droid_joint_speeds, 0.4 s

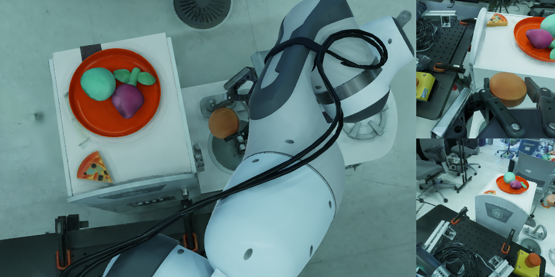R joints -33 39 -7 -87 33 83 26, 496 -221 72, -16 77 -62, 97 24 5, 58. Camera 303 -170 967, 18 -2 -98, -11 -99 0

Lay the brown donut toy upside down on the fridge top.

[0.02, -0.08, 0.10, -0.31, 0.13, 0.02, 0.01, 0.80]
